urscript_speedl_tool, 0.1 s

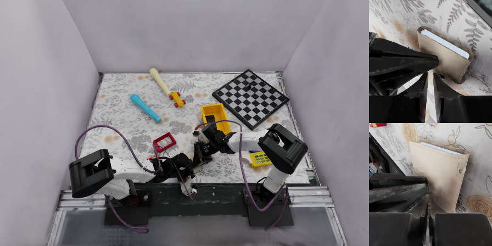R 35 924 337, -72 69 -13, 65 72 24, 0. L 19 919 348, 60 75 29, -68 67 -31, 10. Camera 953, 0 85 53, 100 1 0

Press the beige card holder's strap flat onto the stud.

speedl(in_tool([0.000, -0.015, -0.014, 0.00, 0.00, 0.00]), a=5) # right
rq_move(255) # right
speedl(in_tool([-0.002, -0.009, -0.023, 0.00, 0.00, 0.00]), a=5) # left
rq_move(225) # left
